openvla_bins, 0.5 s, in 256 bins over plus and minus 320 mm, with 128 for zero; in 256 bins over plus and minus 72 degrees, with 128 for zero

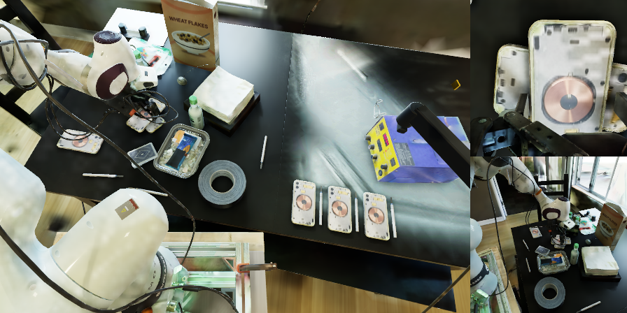R -343 -163 957, -3 44 90, -86 -48 20, 89. Camera 809, 4 -44 -90

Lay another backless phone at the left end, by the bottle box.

128 128 128 127 129 128 128
